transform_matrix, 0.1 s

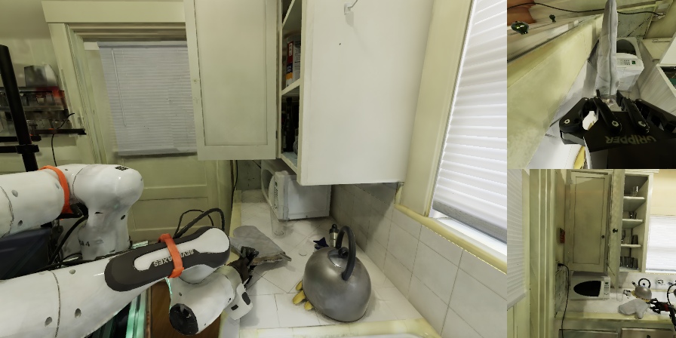R 426 -75 60, 75 61 -26, 20 16 97, 39. Camera 166 -644 546, 41 88 -24, 91 -42 -2
matrix: -0.630 0.203 0.750 0.426 0.777 0.165 0.608 -0.075 0.000 0.965 -0.261 0.060; gripper: 0.039

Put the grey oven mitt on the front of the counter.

matrix: -0.630 0.202 0.750 0.424 0.776 0.165 0.608 -0.076 -0.001 0.965 -0.261 0.061; gripper: 0.064
